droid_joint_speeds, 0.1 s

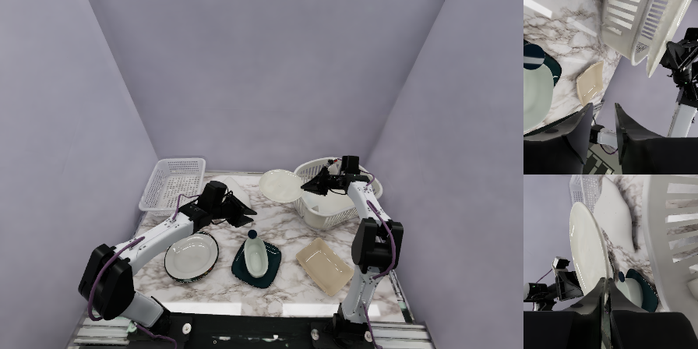R joints -5 112 99 -34 -53 36, 469 -198 242, 47 77 -44, -3 -48 -88, 4. L joints -31 86 66 -17 19 -82, 327 17 228, 49 -64 -58, 42 -41 81, 29. Camera -127 -23 902, 71 1 -71, 3 -100 2

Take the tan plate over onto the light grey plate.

[0.00, 0.00, -0.01, 0.01, 0.00, 0.00, 1.00, -0.06, 0.11, 0.09, 0.11, 0.00, -0.01, 0.69]
